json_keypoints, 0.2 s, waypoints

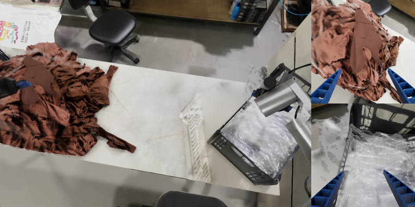R 571 -361 182, 43 -32 -85, -42 -90 12, 84. L 395 605 308, 51 12 -85, 47 -87 15, 100. Camera 133 47 988, 40 7 -92, 17 -99 0
{"right": {"points": [519.5, -322.9, 283.9, 592.8, -314.0, 175.8, 549.1, -407.8, 188.8]}, "left": {"points": [334.4, 589.7, 410.7, 423.2, 552.1, 317.2, 366.9, 657.1, 299.2]}}

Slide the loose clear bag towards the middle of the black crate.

{"right": {"points": [525.3, -342.0, 273.3, 601.8, -329.1, 167.8, 552.4, -422.0, 173.1]}, "left": {"points": [334.0, 589.7, 410.5, 423.1, 551.9, 317.4, 366.8, 656.9, 299.0]}}
